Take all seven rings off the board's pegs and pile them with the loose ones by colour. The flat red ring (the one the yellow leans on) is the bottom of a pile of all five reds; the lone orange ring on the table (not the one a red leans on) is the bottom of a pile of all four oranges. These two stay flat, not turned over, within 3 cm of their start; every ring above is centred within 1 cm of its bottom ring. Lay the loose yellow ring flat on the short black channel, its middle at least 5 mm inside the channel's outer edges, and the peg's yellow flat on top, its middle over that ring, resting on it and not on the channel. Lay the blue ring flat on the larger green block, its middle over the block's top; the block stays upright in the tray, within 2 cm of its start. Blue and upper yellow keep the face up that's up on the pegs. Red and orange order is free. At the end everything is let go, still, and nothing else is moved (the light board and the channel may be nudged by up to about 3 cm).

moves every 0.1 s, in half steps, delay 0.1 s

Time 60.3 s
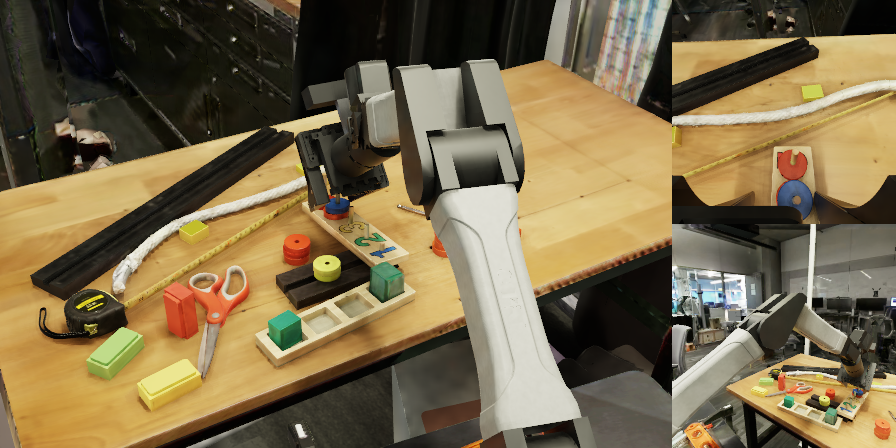C534 R494652491460565564587505549062

R510504509
R508496510
R504488511
R497484510
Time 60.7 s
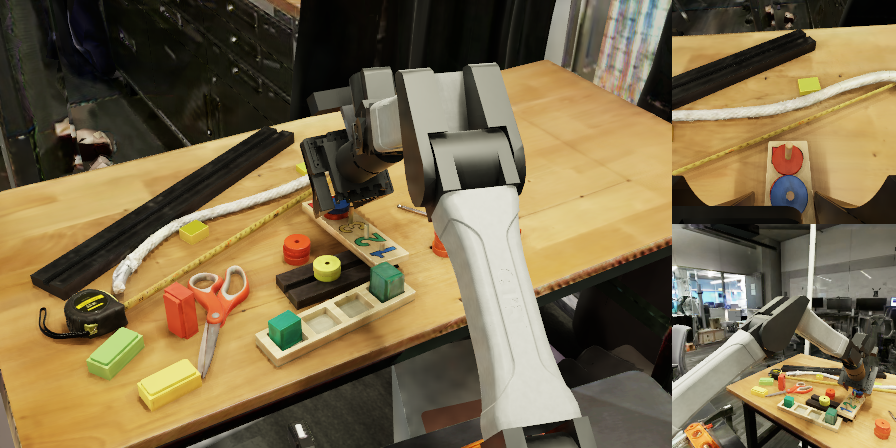C534 R496654491460566564587506548062

R495486508
R497494503
R498498501
hold
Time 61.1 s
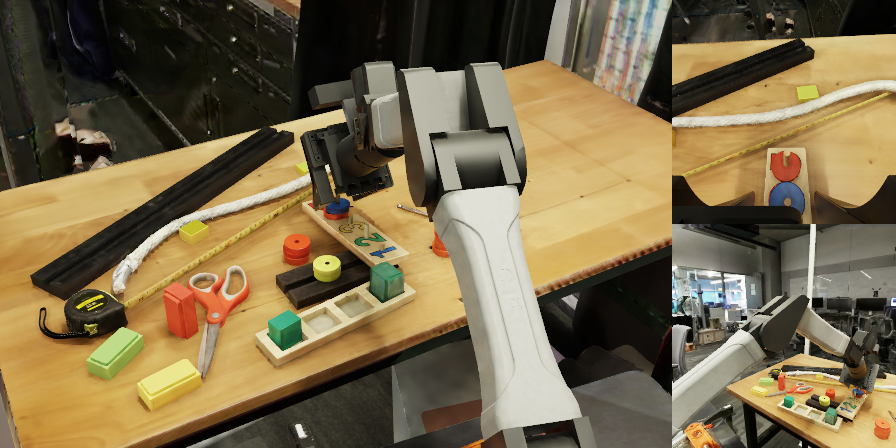C534 R495653492459564565587506549062

hold
R499502498499498498466
R499502498499498498466
R499500498500500500480
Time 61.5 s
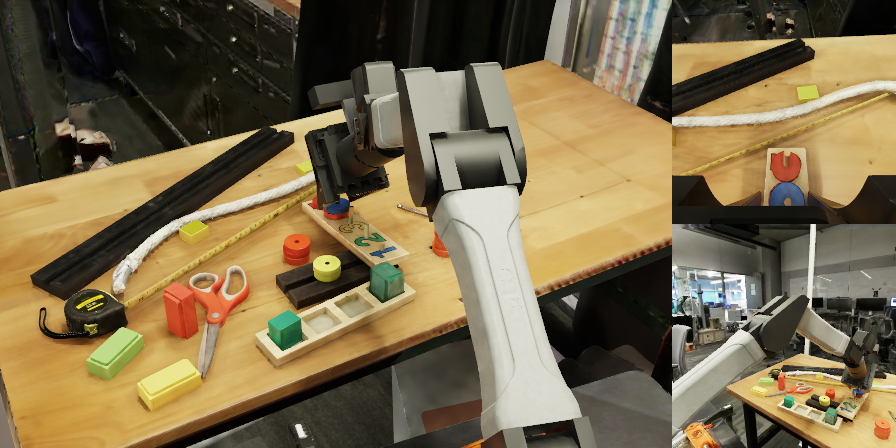C534 R495652492459564565587505549032

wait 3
R496458508507500502506
R496412518516500503500
R499394515516502503500
R502376512517502500500
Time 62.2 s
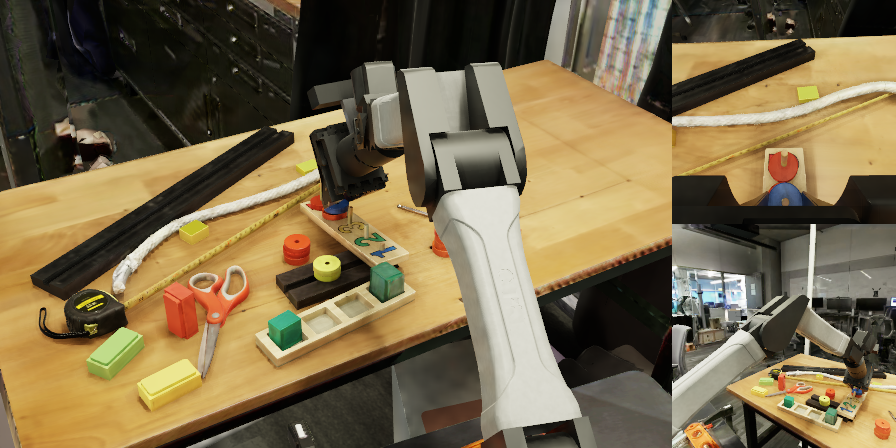C534 R495652492459564565587505549033

R501358515520504501500
R501350519524504502500
R502346518527506505500
R504350511529508504500
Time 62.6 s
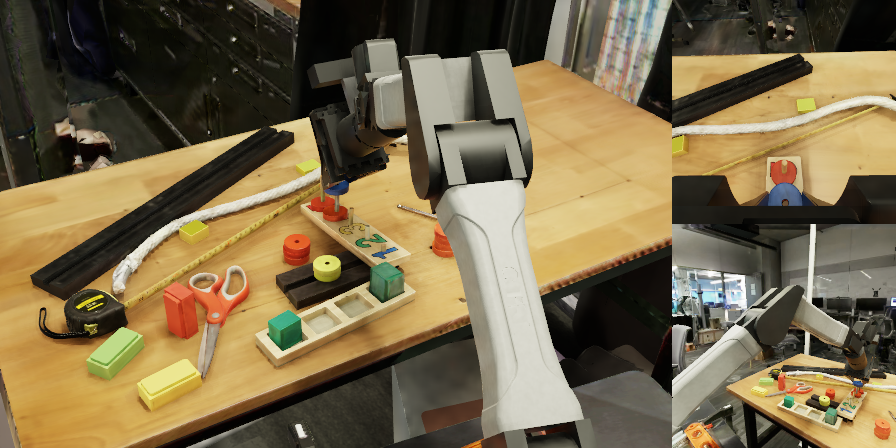C534 R495641493459561568587504550033

R516366479529518504500
R530388447525526506500
R543432412515530505500
R547466400510534505500
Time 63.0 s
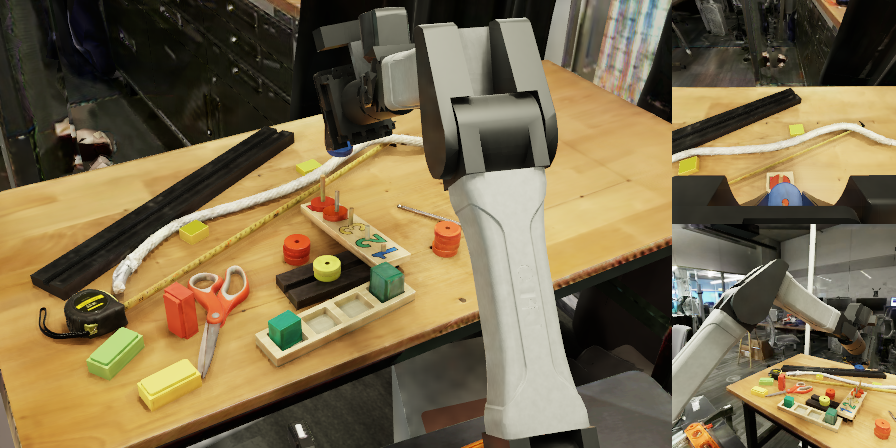C534 R498625488462548579590499543033

R549494384506534504500
R550510375504534505500
R548520370503532503500
R546526370503530503500
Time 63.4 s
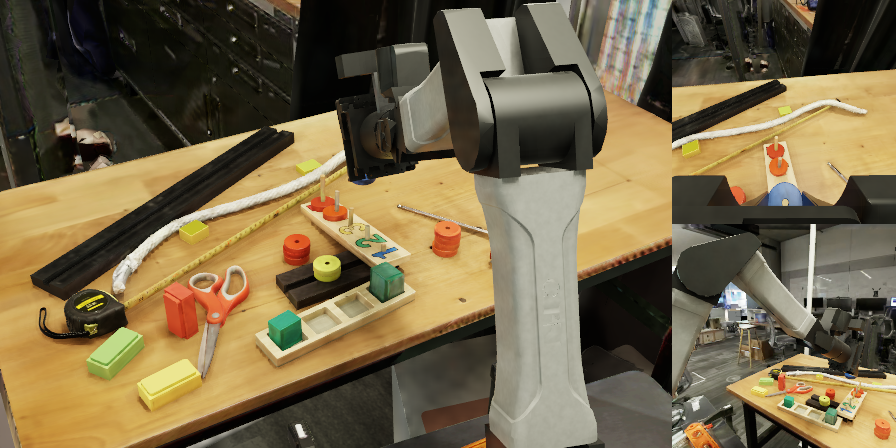C534 R506630469473545585595499530033

R539534392499526503500
R532542414494520502500
R521562441487514498500
R512580457480510497500
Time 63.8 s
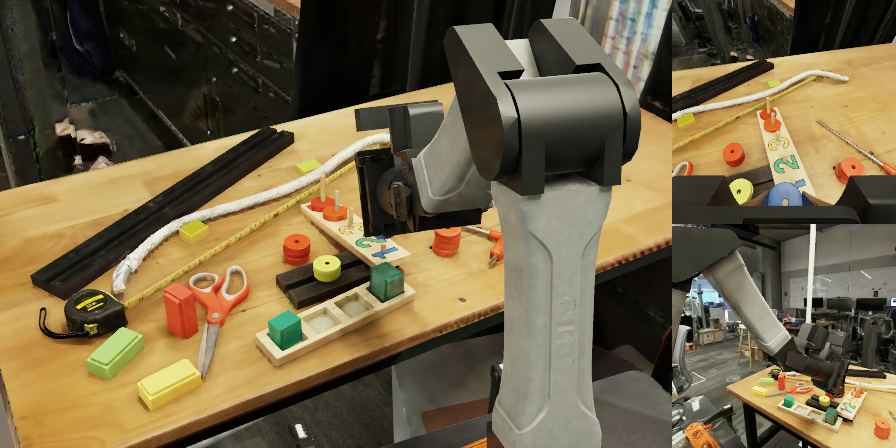C534 R512640454481550585598500522033

R506560475484506497500
R502552476486502497500
R501524480492502496500
R501512485
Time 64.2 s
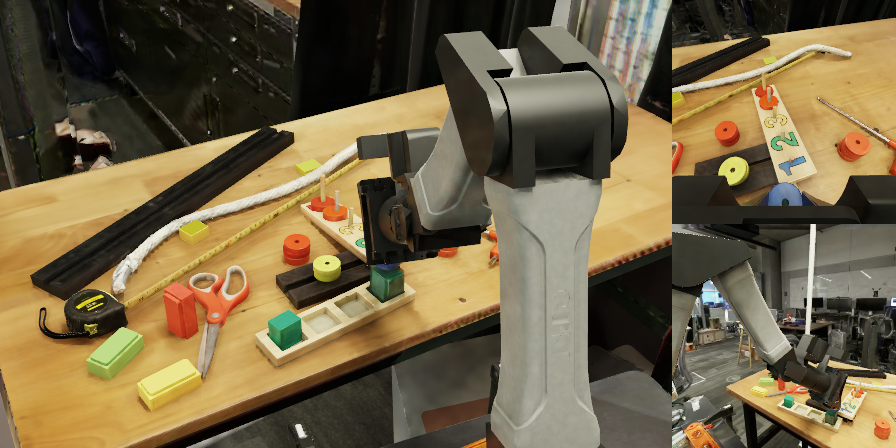C534 R512646452482554582598501521033

R501512485
R501510485
R501510485
R501510485
R500510487
R500508489
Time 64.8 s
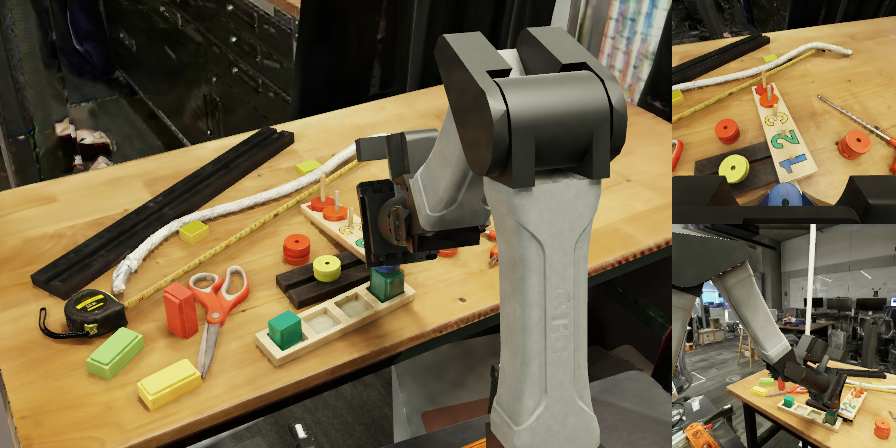C534 R512647451483556581598500521033

R502502493
hold
hold
R501494502
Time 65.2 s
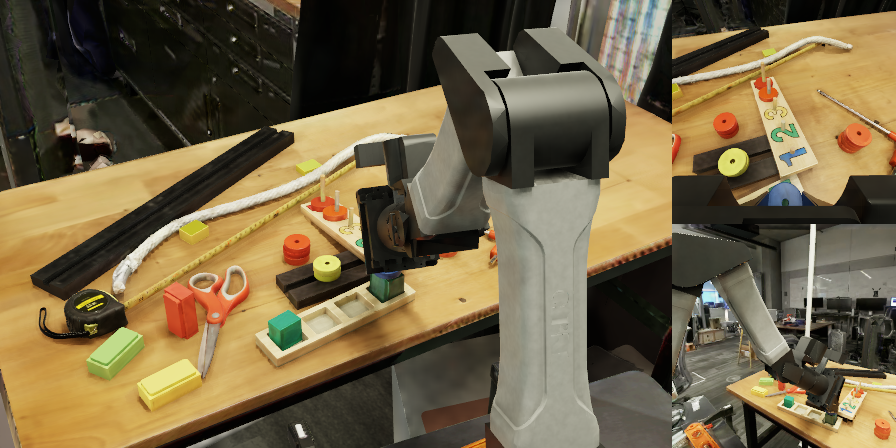C534 R512648450484557581598499520033

R499494503
R499494503
R499494503
R499496503
R499496503
R499496503
R496462512510500503517
R496430523518500504517
R494410525524498506510
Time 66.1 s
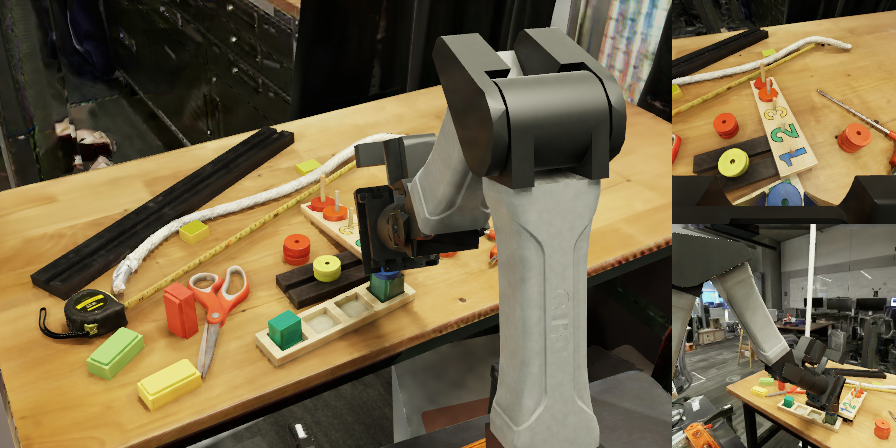C534 R512646451484555582598500520052

R494402525525498506500
R483450542511494502514
R473494561499488498515
R455500606495482498506
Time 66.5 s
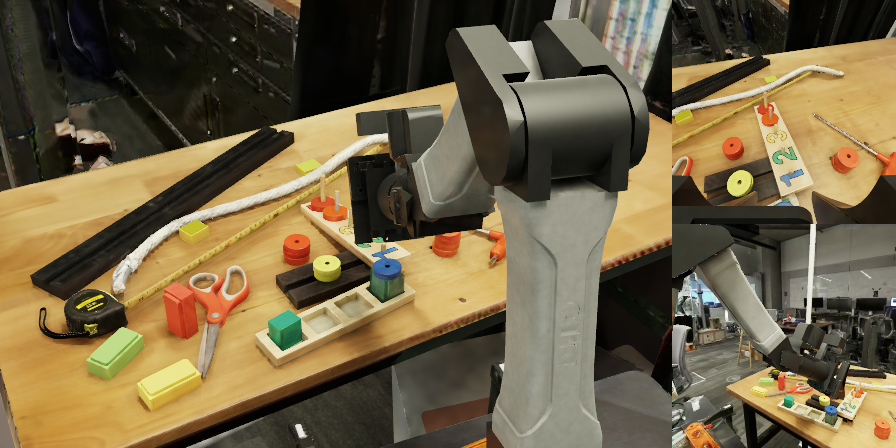C534 R511636456483549585598500520065

R440498633497478499500
R431492644500474500500
R429490643503472501500
R430506630501472502500
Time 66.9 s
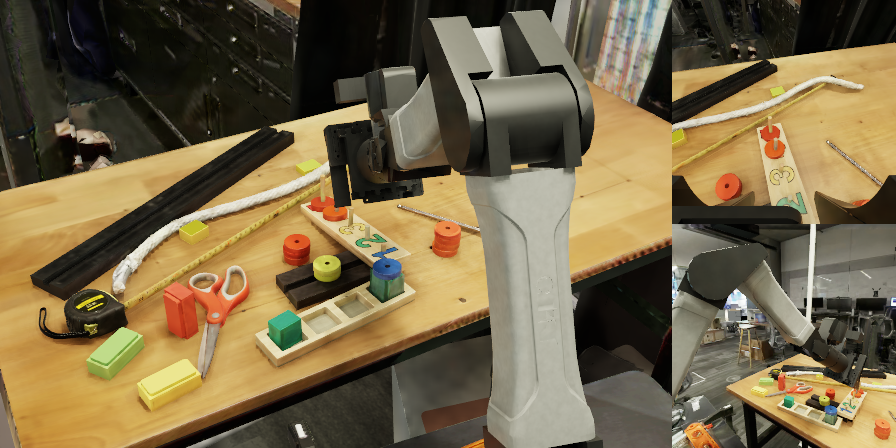C534 R503636478476553581596500528062

R432522616498472501500
R436542598494472500500
R439554588494472500500
R449566563494474500500
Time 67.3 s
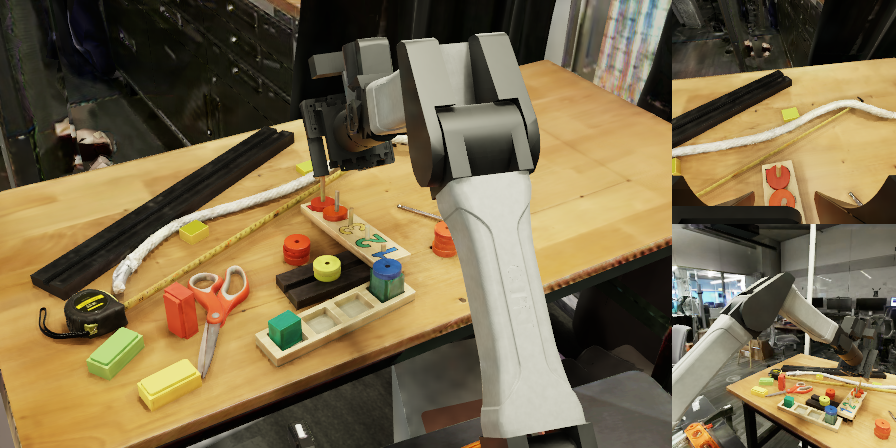C534 R494641495468557576593502537062

R459574545494478500500
R473566520494484500500
R482552509496488501500
R491546499496492501500
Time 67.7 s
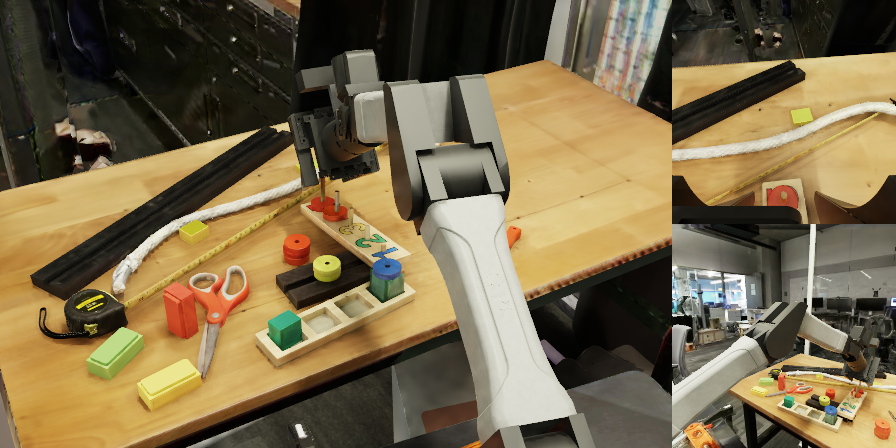C534 R491651499464560571591504542062

R495546498496496501500
R497540497
R497540497
R496542495496496499500
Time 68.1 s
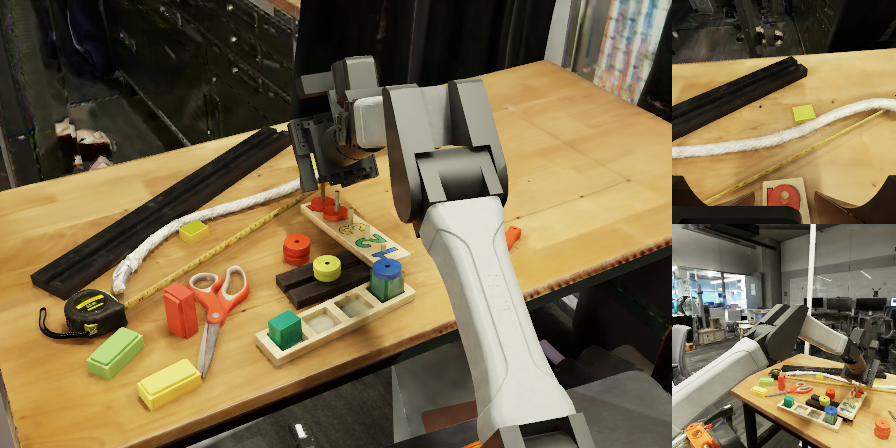C534 R491651500464560571590504542062

R498542494494496500500
R498542494494496500500
R498542494496496499500
R497534497
R498514501
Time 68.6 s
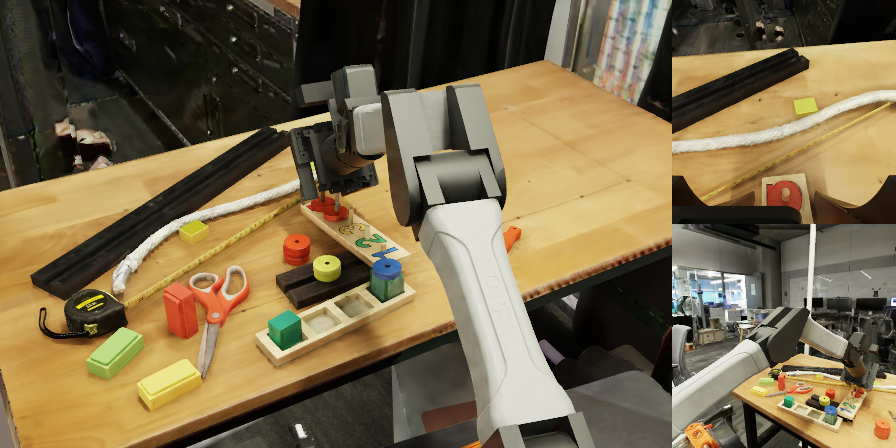C534 R491656498464562569590505543062

R497498503
R498490505
R500490506
R499492504
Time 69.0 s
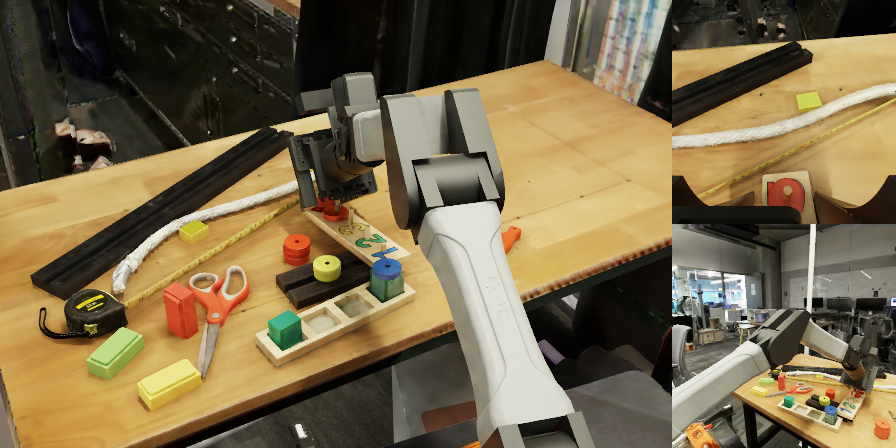C534 R490657498463562569590505544062

R499492504
R501492504
R501492504
R501492504
R501494502
R501492504
R501444515509502501500
R503394526520506501500
R501402521516504503500
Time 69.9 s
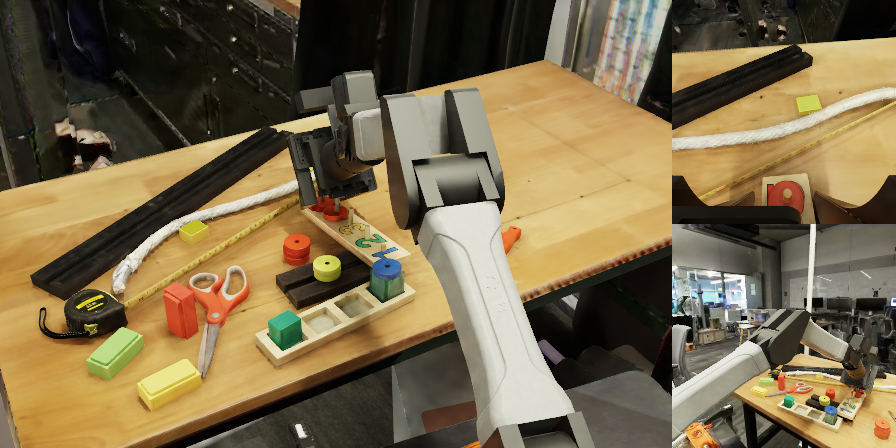C534 R490656499463561570590505544062

R498414513514502503500
R501470504504502501500
R505526492493502498500
R505530490493502498500
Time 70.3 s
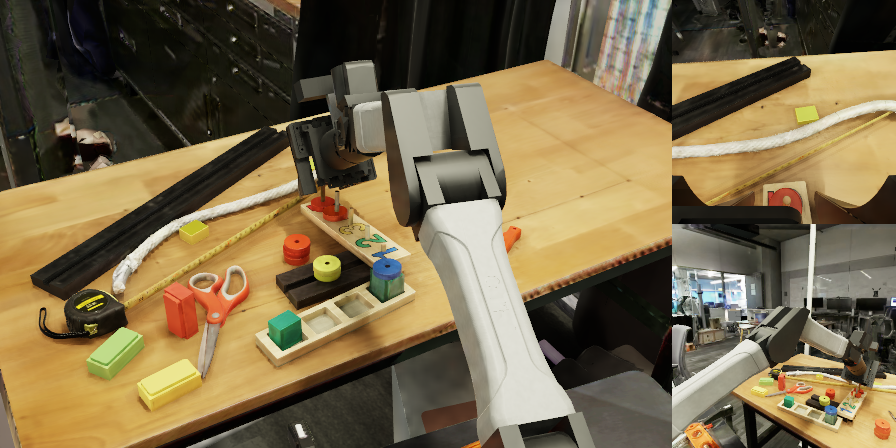C534 R490652500462559571590504544062

R505530492493502498500
R505530492493502498500
R505528492493502498500
R505526492493502498500
R504522492495502498500
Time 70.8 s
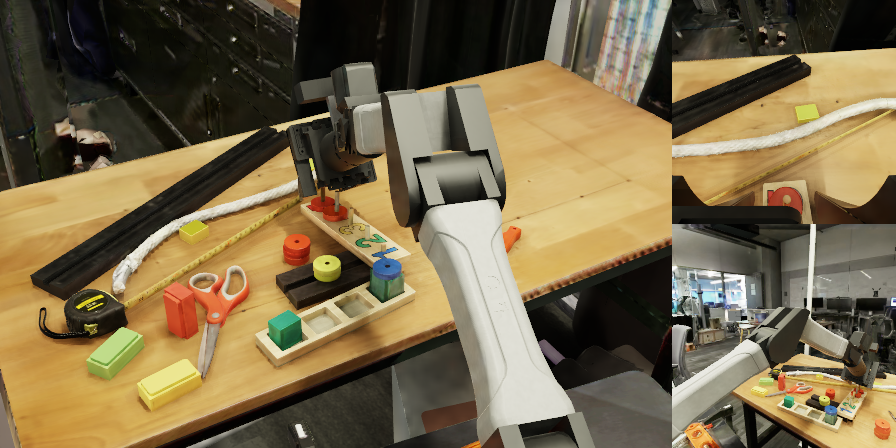C534 R490653500462560571590504544062

R504520494
R505514496
R503510497
R504504499
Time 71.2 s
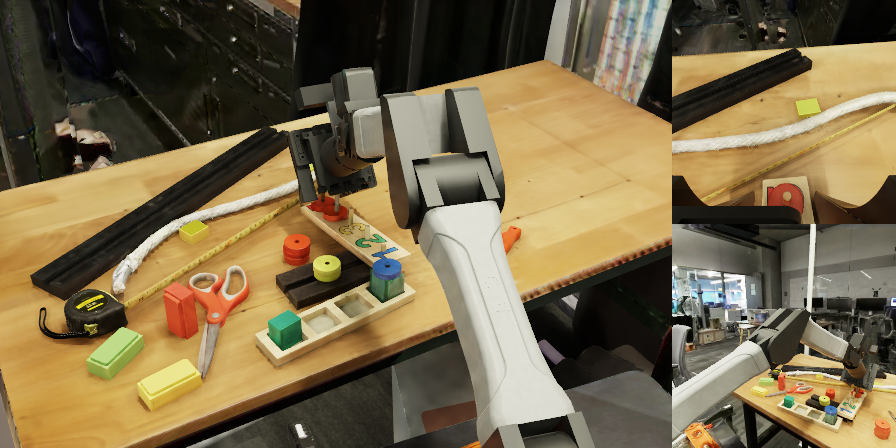C534 R490656499463561570590505544062

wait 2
R505504496497502499500
R507508495497504497500
R505506496
R500502500500500500500
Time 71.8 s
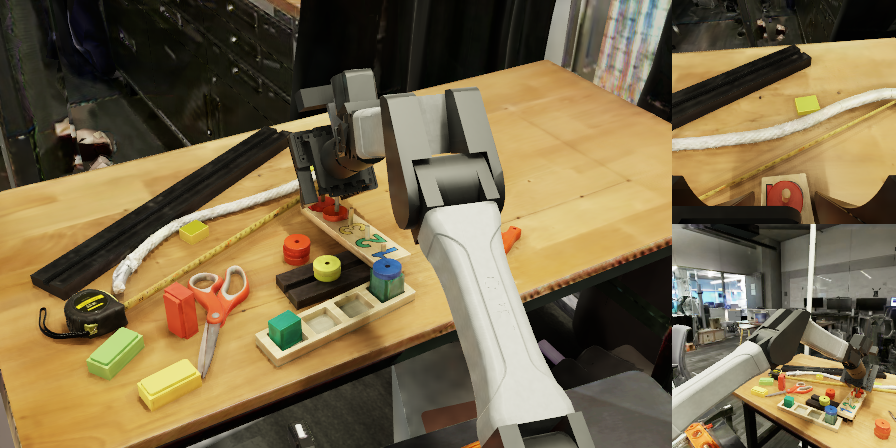C534 R491656499464562570590504543062

hold
hold
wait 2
R500502500500500500466
R500502500500500500466
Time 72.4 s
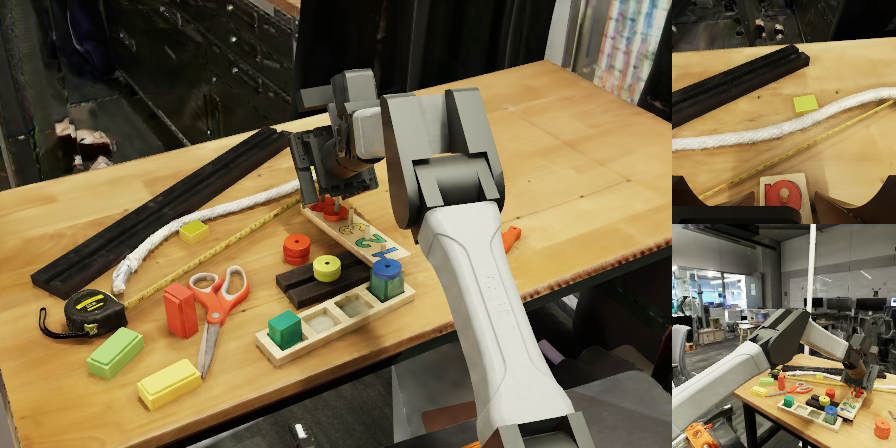C534 R491656499464562570590504543048

R498500501500500500480
R500500500
hold
hold
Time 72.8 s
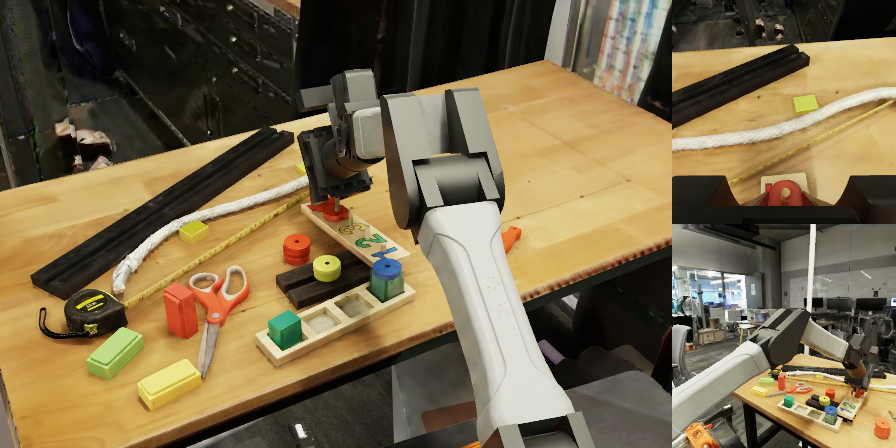C534 R491656499464562570590504543033

R497454510508500504506
R495408521517500505500
R497390520518502504500
R501372519518502504500
R501356519520502503500
R499342522523502504500
R500340523525502504500
R499342522525502504500
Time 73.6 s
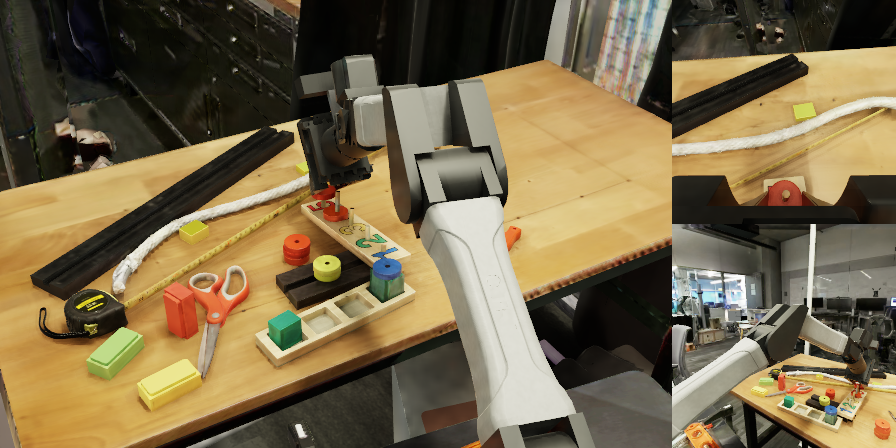C534 R491648500464560571590504543033

R502342518527504505500
R502336516527504505500
R485346493531506508500
R468362471531508510500
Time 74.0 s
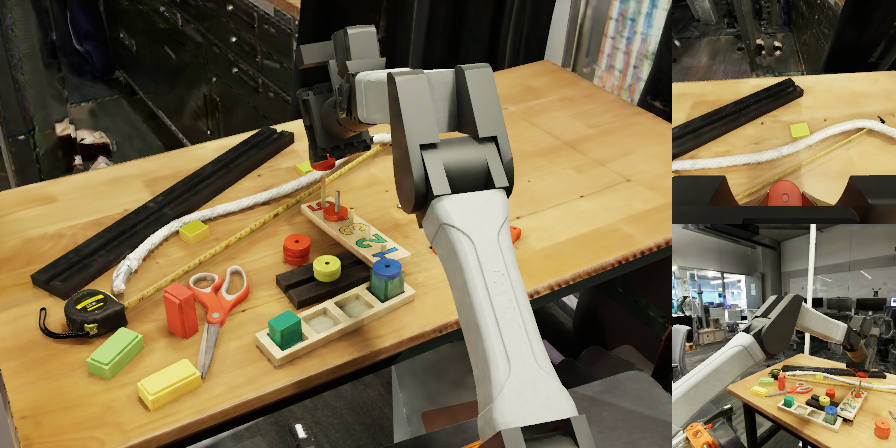C534 R491635502464553577591501542033

R455410429525510510500
R445454403516510509500
R457504382505510507500
R473532378499512504500
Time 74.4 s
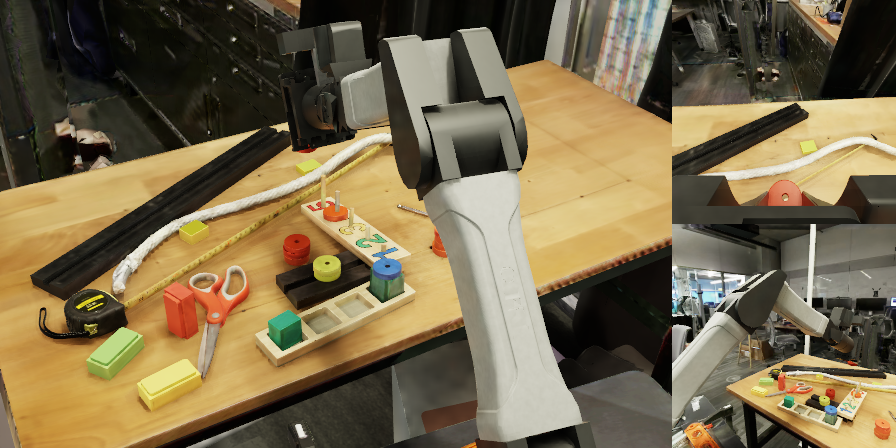C534 R482630489464542583592499540033

R493540398496512501500
R504536424496512501500
R510548452493508498500
R514566467488506496500
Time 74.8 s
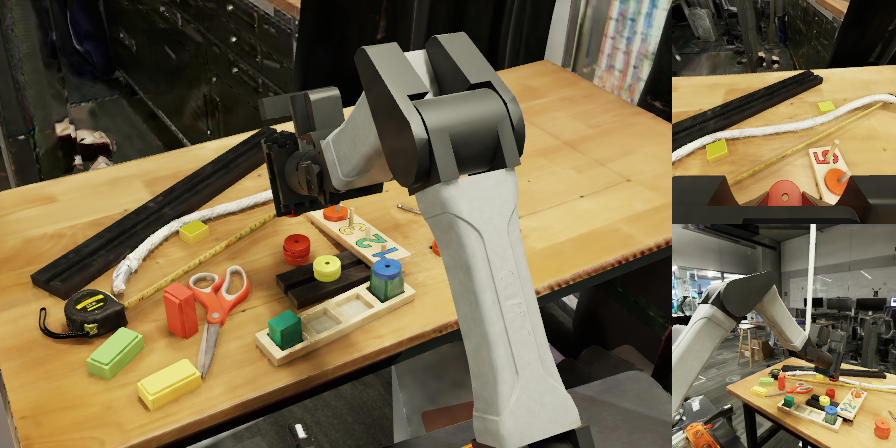C534 R481645474468549581593500537033

R508546480490502497500
R504542482490500497500
R503526484493500498500
R502510487
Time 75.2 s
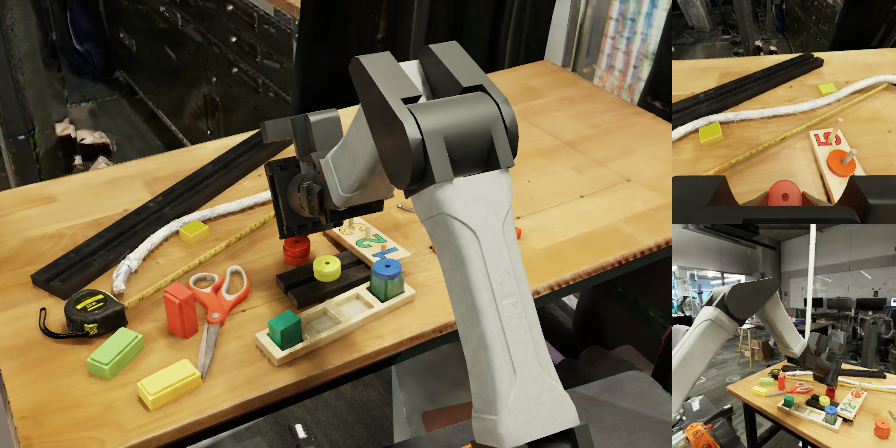C534 R482651473469552580593500536033

R502506489
R502506489
R502506489
R502506489
R500506489
R499500492
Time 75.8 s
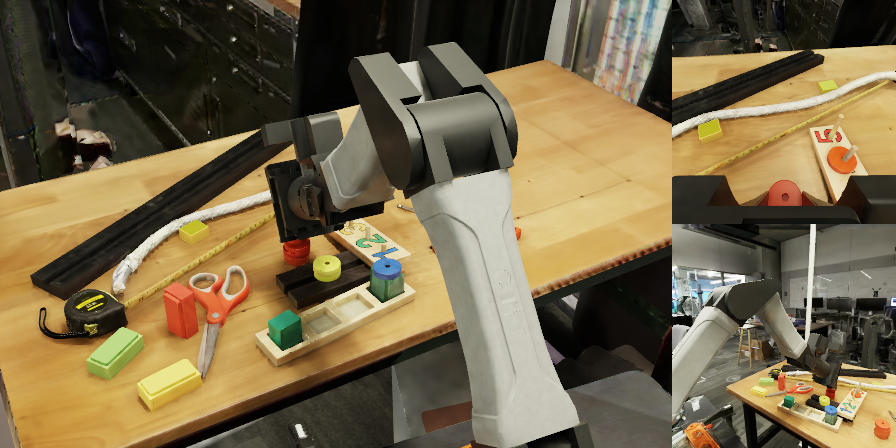C534 R482652472469553579593500536033

R499496496
R499494498
R497494499
R497494499
R497494499
R497494499
R497494499
R499494498
R497494499
R495454510508500504517
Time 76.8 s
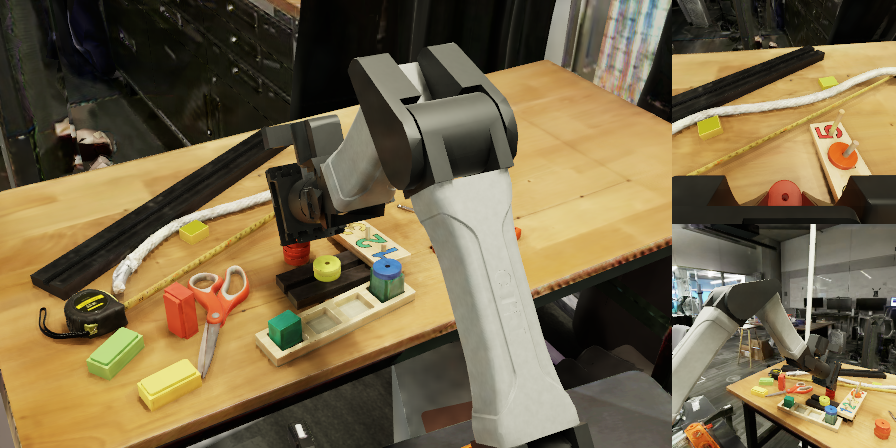C534 R482652472469553579593500536033

R490412521517500506517
R488390526522500509510
R489376529525500510500
R501424544511496502514
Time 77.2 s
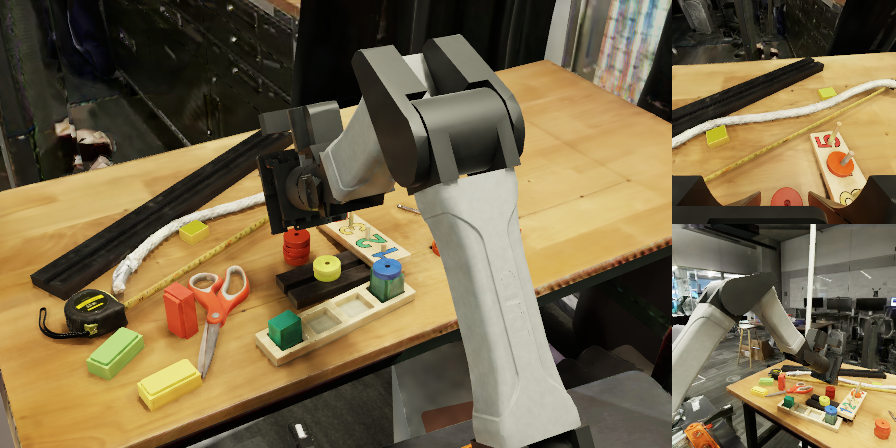C534 R481642473468548582593500537048

R512476562499490496515
R532478593494488494507
R549470618494486494500
R571488613490486495500
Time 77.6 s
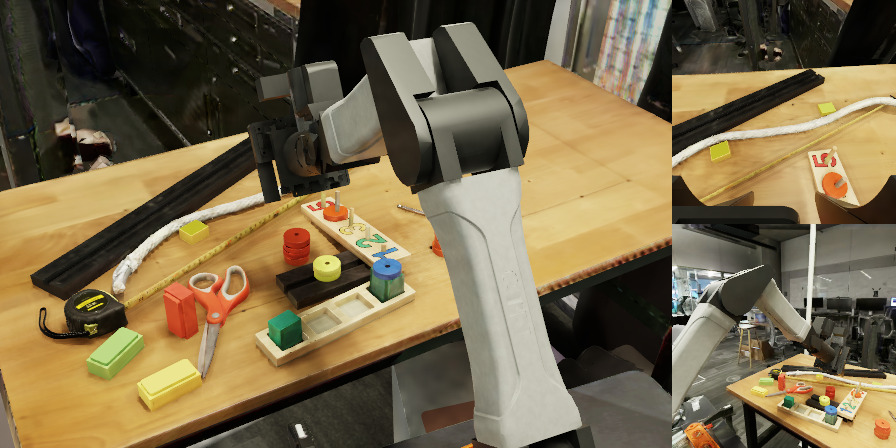C534 R483638481467556576592500540064

R575502600489484498500
R556542565487486498500
R535574538487486500500
R517582517487492500500
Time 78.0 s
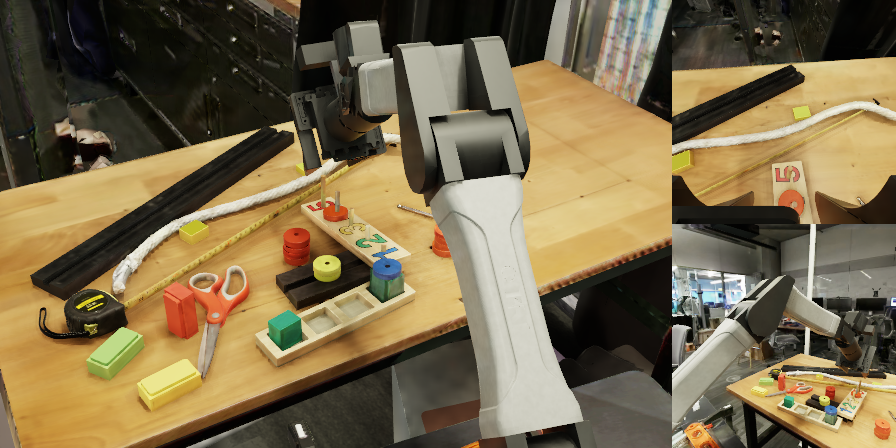C534 R495640492466563570591503542064

R508576510489496500500
R507552512
R506532517500498500500
R507532514500498500500
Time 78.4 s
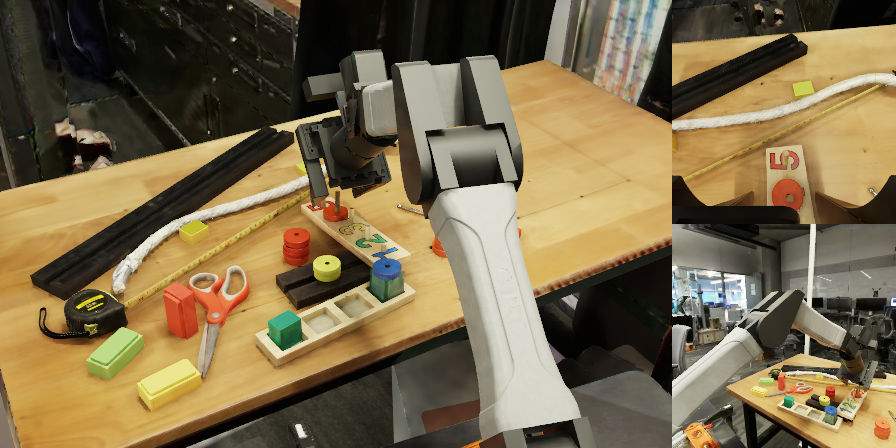C534 R495650490466568565590505542064

R508540510498498501500
R508538510
R508532510
R509524512
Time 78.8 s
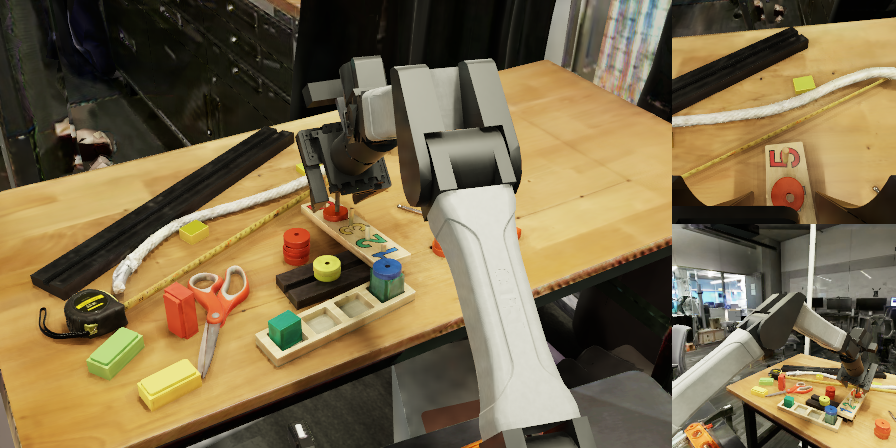C534 R495652490466570564591505542064

R507522512
R507522512
R507522512
R504518511
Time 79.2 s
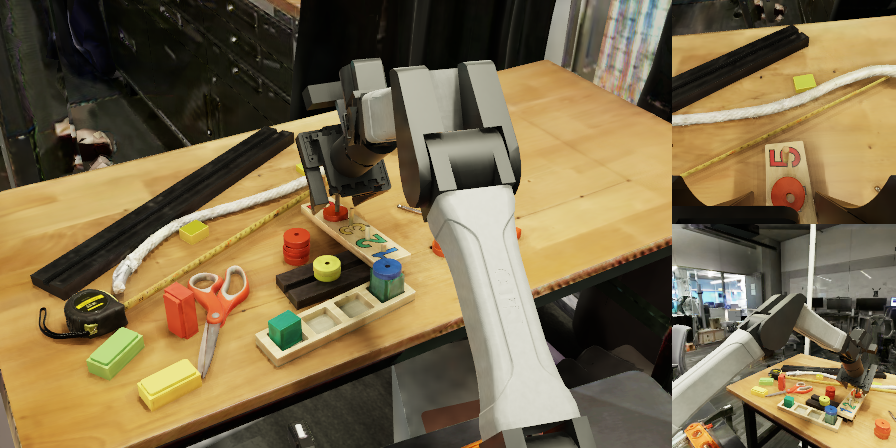C534 R495655490466570563590506543064

R504506511
R504494511
R505496507
R506498506
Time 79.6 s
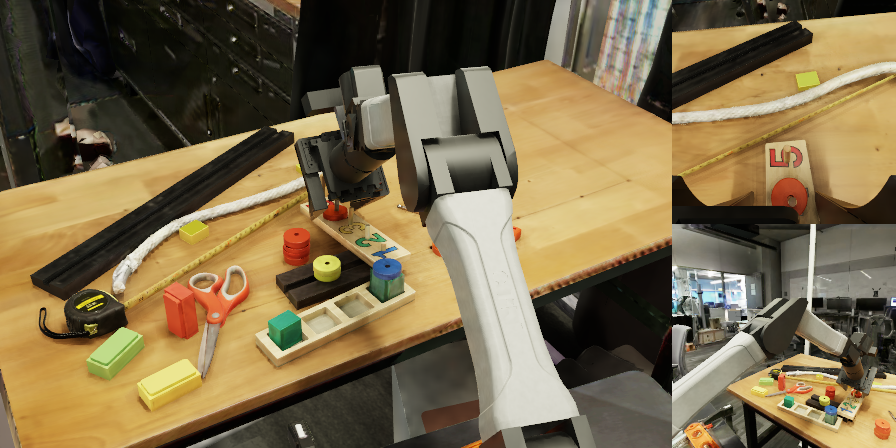C534 R495656490465569563590506544064

R506496504
R503496503
hold
hold
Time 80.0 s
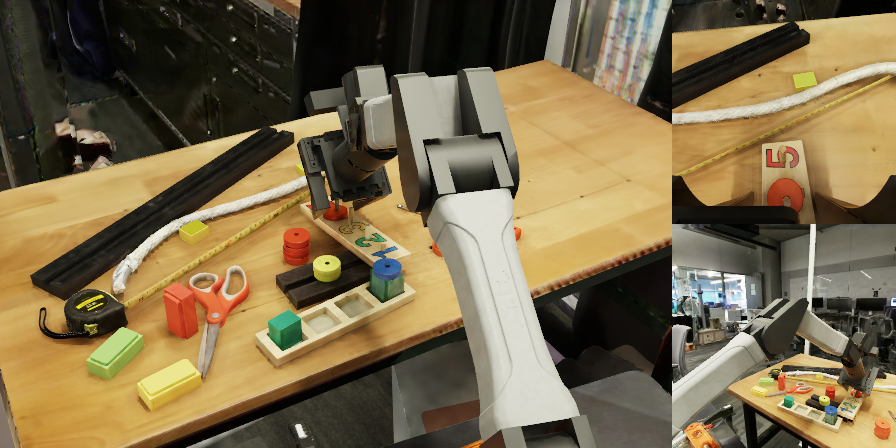C534 R495656491465569563590506543064

hold
R500498500502500499465
R500498500502500499465
R501500497500500500479
R501502496
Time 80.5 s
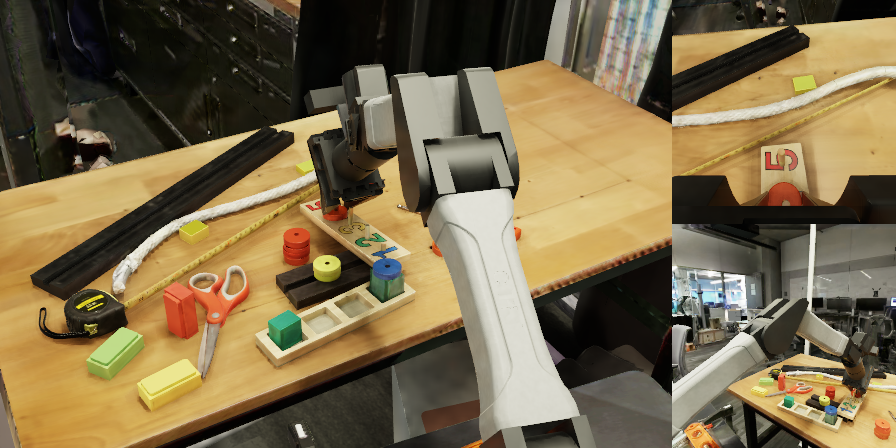C534 R495655492465568564590506544032

R501502496
R501502496
R498458507507500502506
R495414517516500503500
R499394515516502503500
R503378514517502500500
R503370514520502501500
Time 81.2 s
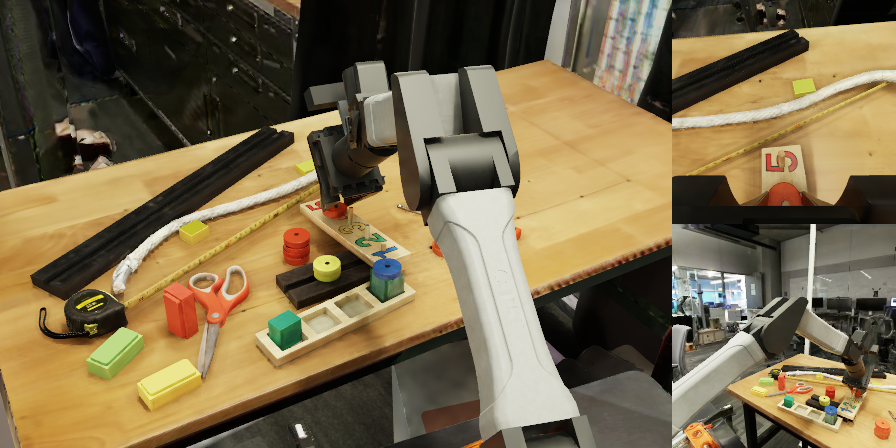C534 R495651492465567565590505544033

R504374516520502501500
R504384511517504500500
R505392509517504500500
R499388509520506503500
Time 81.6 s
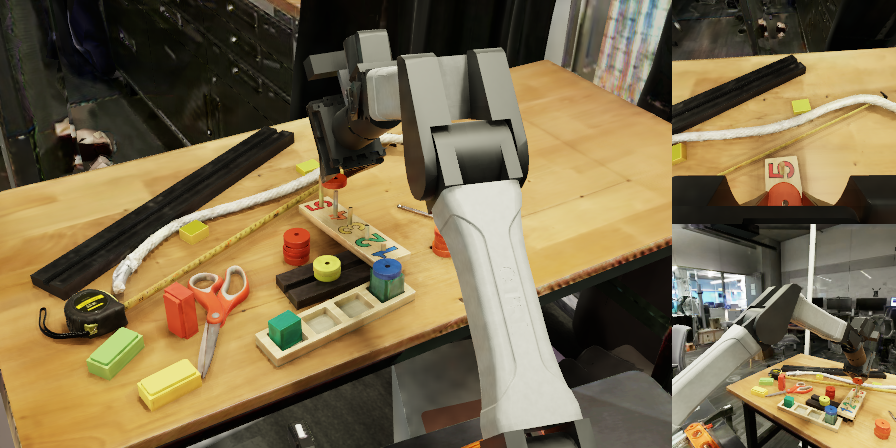C534 R495641493464564568590504544033

R495378508523508504500
R468390477525510506500
R443412448525514506500
R427470410515516505500
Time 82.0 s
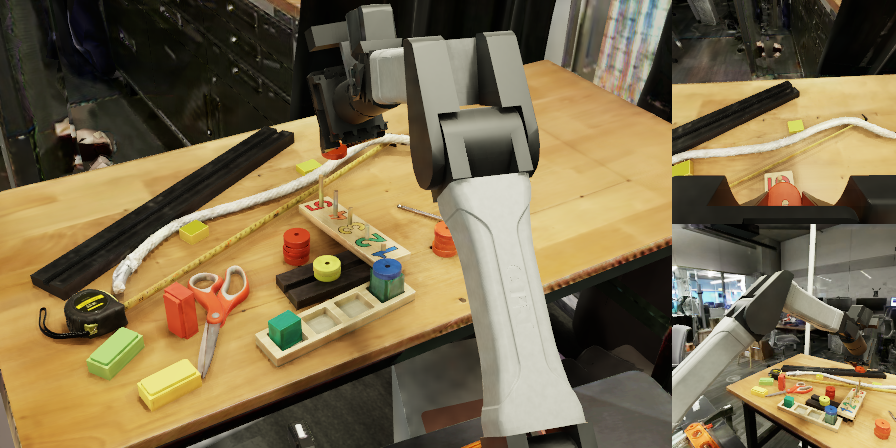C534 R494628493466553578591500541033

R412514387506514504500
R439550397496514501500
R471564421491514499500
R499580451486514497500
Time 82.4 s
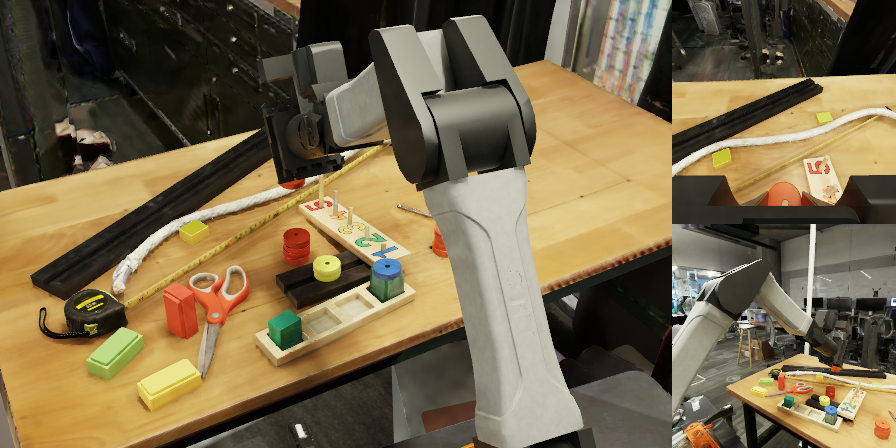C534 R479637475466553577591500541033

R516590473483512494500
R512570485487508494500
R506566483487504494500
R505540485490502495500
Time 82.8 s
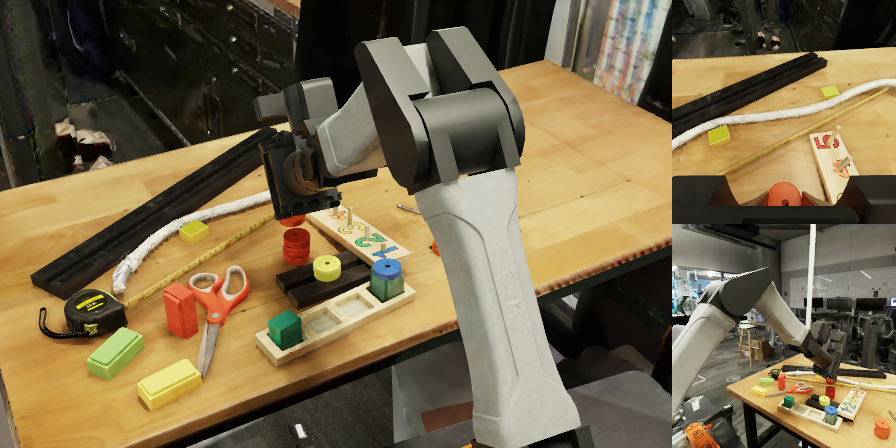C534 R481647473469558575592500538033

R503520490495502498500
R503518490
R503516490
R503518490
R503518490
R503518490
R504514492
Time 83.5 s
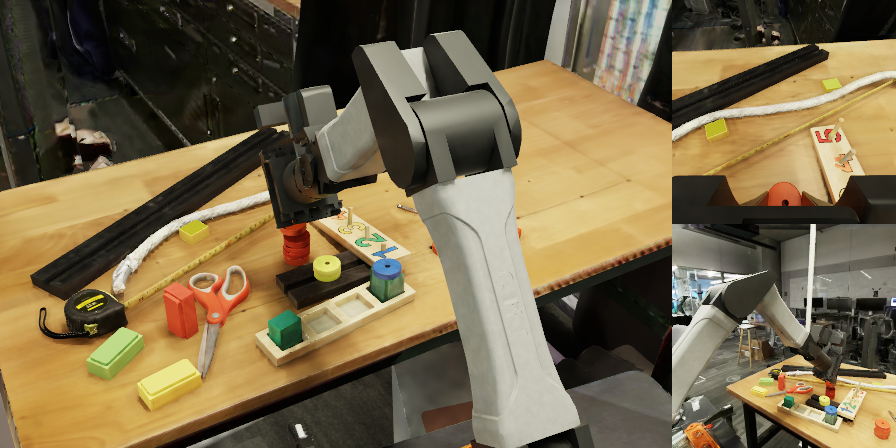C534 R481648472470559574593500538033

R502510495
R501506497
hold
hold
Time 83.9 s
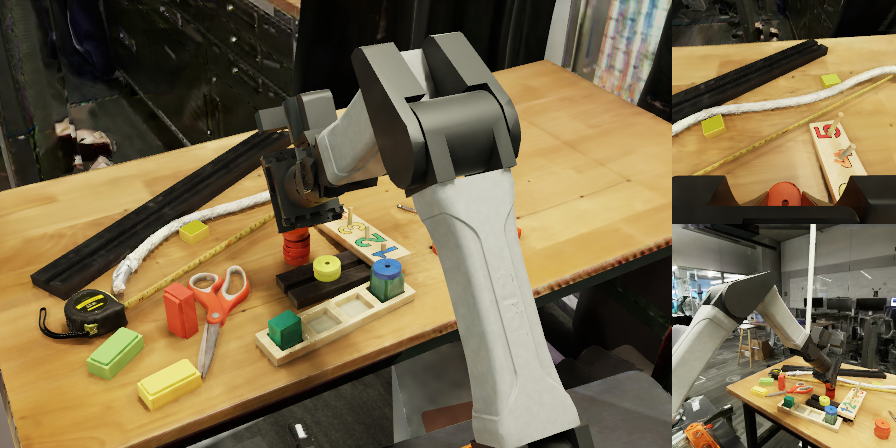C534 R482649472471560574593500537033

hold
R495460510508500504517
R492420518515500507517
R492388520520500508510
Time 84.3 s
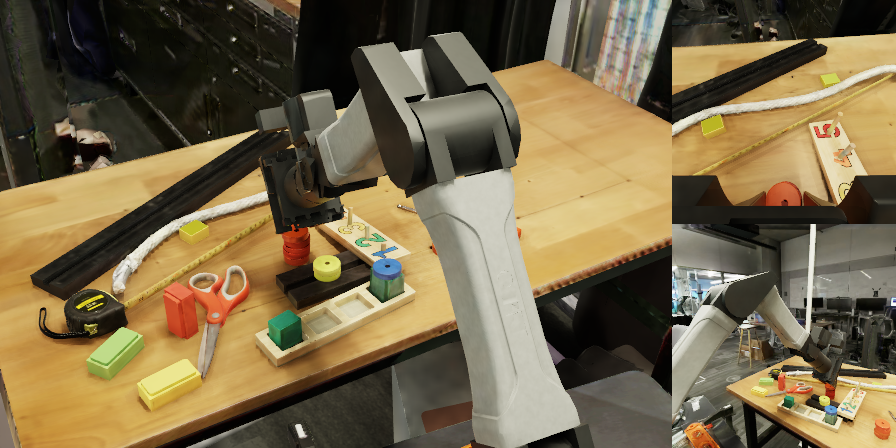C534 R482649472471560574593500537052

R492356520525500510500
R515342499520504508500
R539346477510506505500
R570386436490510497500
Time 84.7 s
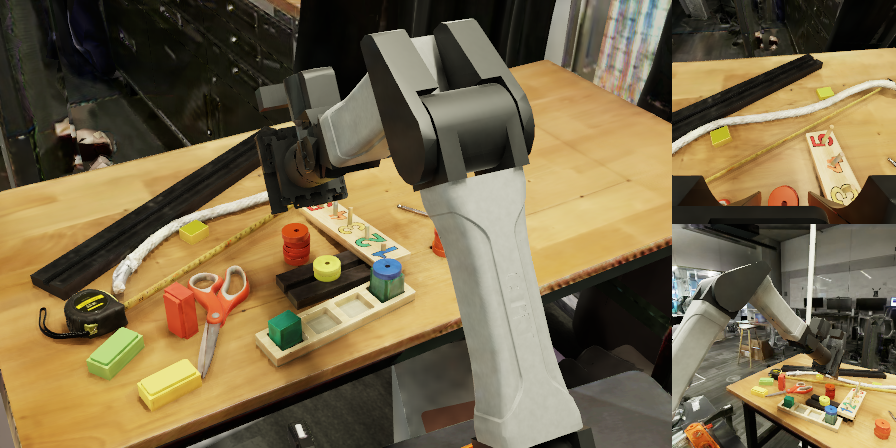C534 R483636469471558576593500536049

R598426411476514492500
R600456406473514491500
R587466413476514492500
R558496436478508493500
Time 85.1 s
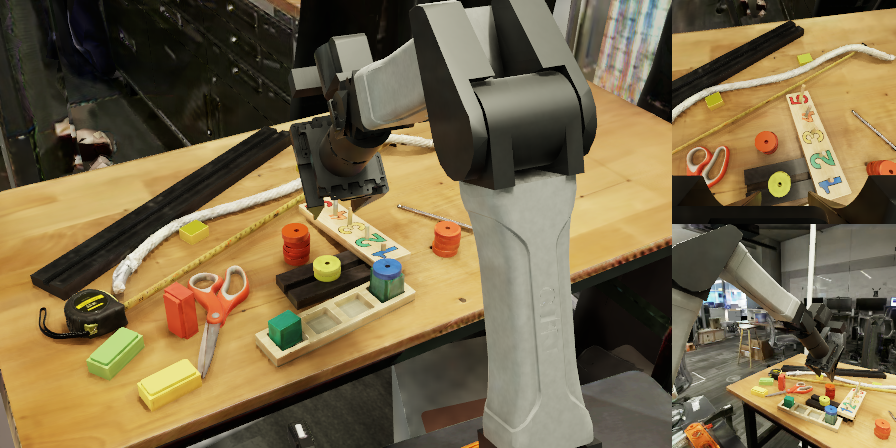C534 R499633452481576562596500529049

R537522457481504494500
R519514482490502497500
R511502494
R505494502
